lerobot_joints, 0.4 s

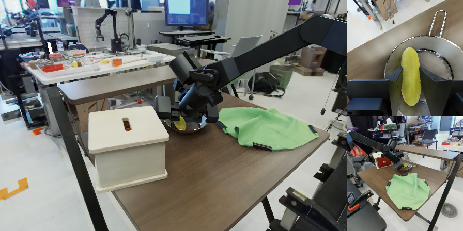R joints 9 158 124 -17 13 33, 647 59 23, 64 -13 -76, -41 -89 -19, 22. Camera 213 429 335, 69 -55 -46, -61 -79 3
{"j1.pos": 8.7, "j2.pos": 158.0, "j3.pos": 123.9, "j4.pos": -17.2, "j5.pos": 13.3, "j6.pos": 32.5, "grip.pos": 26}

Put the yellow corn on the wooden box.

{"j1.pos": 8.5, "j2.pos": 154.8, "j3.pos": 121.3, "j4.pos": -17.9, "j5.pos": 13.2, "j6.pos": 32.4, "grip.pos": 17}
